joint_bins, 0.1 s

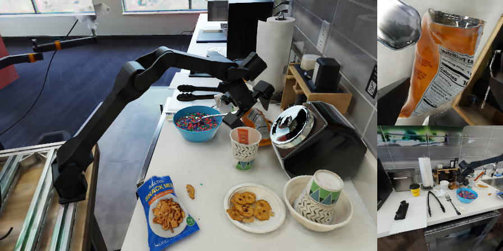R joints 14 138 116 -35 0 -93, 581 145 77, 53 13 -84, 80 25 55, 86. Camera 218 -527 556, 16 81 -56, 98 -22 -4

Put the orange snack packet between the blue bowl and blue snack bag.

127 130 133 122 128 132 254
